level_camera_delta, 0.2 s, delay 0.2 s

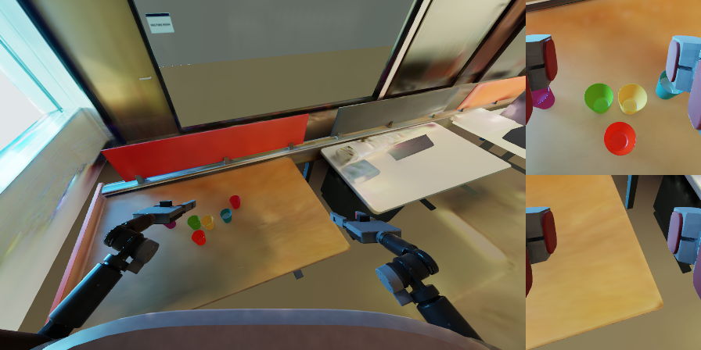R 400 763 454, -2 69 73, 100 1 2, 105. L -414 767 525, -1 68 73, 100 2 0, 105. Base. Camera 1129, 0 73 69, 100 0 0

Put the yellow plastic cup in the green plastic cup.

R500500500500500500500 L500500500500500500501 B520497490
